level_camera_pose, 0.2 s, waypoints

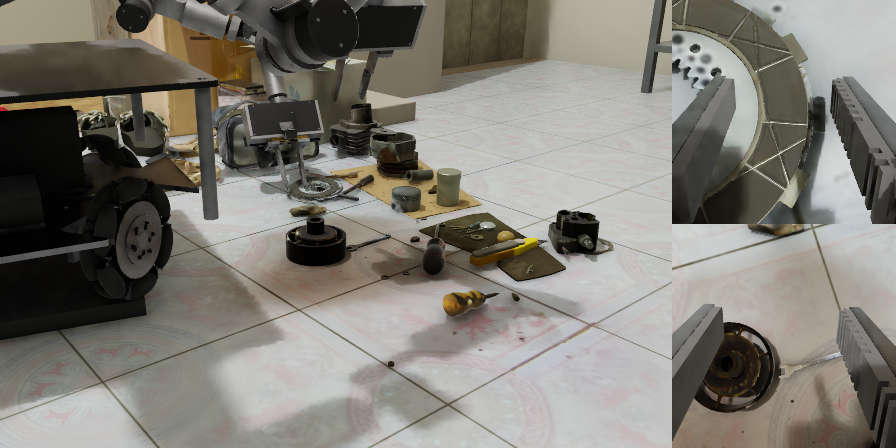R 20 212 1134, -18 87 47, 94 1 35, 40. L -87 451 1402, 20 82 -54, -94 0 -35, 34. Camera 484, 0 36 93, 100 0 0
R505553533482587547594501535040 L478613601520582446406500465034

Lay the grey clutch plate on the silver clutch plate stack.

R505553534 L478601602520581446406500465038
